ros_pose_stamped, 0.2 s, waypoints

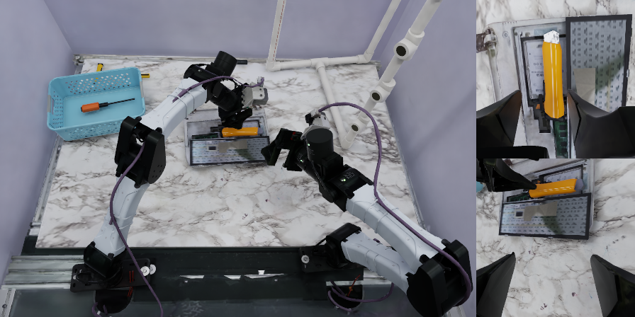R 265 -162 160, 82 33 -48, 10 -89 -45, 88. L 425 -70 100, 5 -65 -76, -100 1 -8, 54. Camera -190 24 964, 48 -8 -87, -9 -100 4
right_pose: {position: {x: 0.2651, y: -0.1619, z: 0.1603}, orientation: {x: -0.856, y: 0.065, z: -0.459, w: 0.227}}
right_gripper: {position: 0.0878}
left_pose: {position: {x: 0.4245, y: -0.0698, z: 0.1000}, orientation: {x: 0.650, y: -0.677, z: 0.268, w: 0.220}}
left_gripper: {position: 0.0539}

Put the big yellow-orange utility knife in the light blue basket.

right_pose: {position: {x: 0.2651, y: -0.1618, z: 0.1604}, orientation: {x: -0.856, y: 0.065, z: -0.459, w: 0.228}}
left_pose: {position: {x: 0.4257, y: -0.0714, z: 0.0774}, orientation: {x: 0.662, y: -0.670, z: 0.248, w: 0.225}}
left_gripper: {position: 0.0544}
